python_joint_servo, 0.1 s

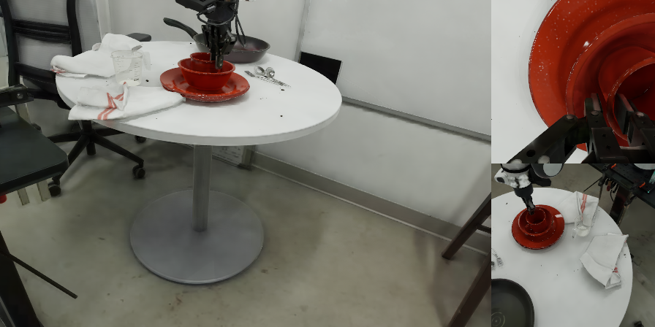R joints -17 46 4 -93 0 141 -3, 678 -152 95, 3 4 -100, 19 98 5, 20. Camera 10 -765 342, 69 49 -53, 63 -77 11
arm.servo_j([-0.294, 0.801, 0.068, -1.625, -0.006, 2.465, -0.047])
arm.gripper.move(0.020)

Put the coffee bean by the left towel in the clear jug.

arm.servo_j([-0.241, 0.609, 0.048, -1.753, 0.006, 2.384, 0.136])
arm.gripper.move(0.026)
